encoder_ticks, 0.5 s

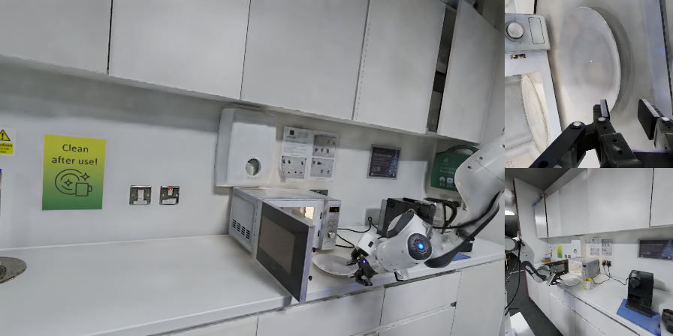R joints -8 -4 28 -147 -110 151 48, 527 128 58, 78 -23 -58, -55 17 -82, 35. Camera -138 970 477, 86 -50 -9, -49 -87 11
1952,1997,2366,379,791,3765,2590,35

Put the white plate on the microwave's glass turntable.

1929,2038,2360,394,722,3757,2630,35
